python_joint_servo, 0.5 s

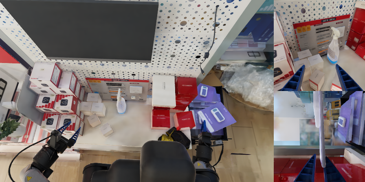R joints 31 -39 13 -113 104 34 133, 343 -366 146, 98 -17 -5, -6 -4 -100, 13. L joints 26 23 68 -123 -66 -82 -37, 244 400 320, 87 -41 -26, -43 -90 1, 59. Camera 78 55 1200, 41 2 -91, 5 -100 0
right.servo_j([0.549, -0.676, 0.230, -1.969, 1.821, 0.601, 2.314])
right.gripper.move(0.013)
left.servo_j([0.445, 0.398, 1.192, -2.141, -1.144, -1.434, -0.653])
left.gripper.move(0.059)

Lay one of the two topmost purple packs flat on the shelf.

right.servo_j([0.652, -0.808, 0.348, -1.994, 2.035, 0.754, 2.479])
right.gripper.move(0.000)
left.gripper.move(0.060)
